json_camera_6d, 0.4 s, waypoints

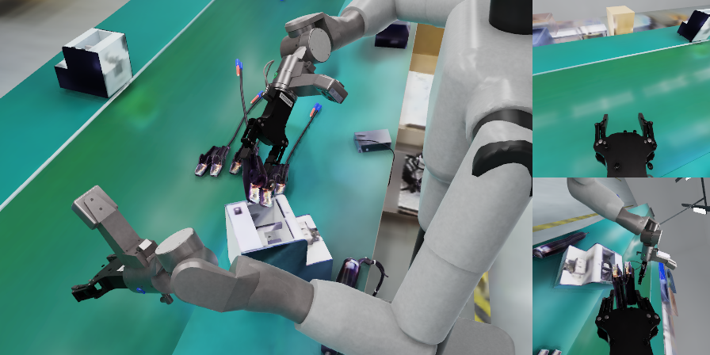R -16 -32 940, -36 88 -31, -66 -47 -58, 47. L -287 164 867, -69 15 71, 54 -54 64, 70. Camera 797, 0 -76 -64
{"right": {"position": [-0.016, -0.032, 0.940], "rotation": [0.658, 0.004, -0.753, -0.662, -0.473, -0.581], "gripper": 0.047}, "left": {"position": [-0.287, 0.164, 0.867], "rotation": [-0.480, -0.828, -0.289, 0.542, -0.540, 0.644], "gripper": 0.070}}

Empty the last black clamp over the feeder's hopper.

{"right": {"position": [-0.010, -0.037, 0.931], "rotation": [0.787, 0.229, -0.572, -0.420, -0.480, -0.770], "gripper": 0.002}, "left": {"position": [-0.287, 0.164, 0.867], "rotation": [-0.480, -0.828, -0.289, 0.542, -0.540, 0.644], "gripper": 0.070}}
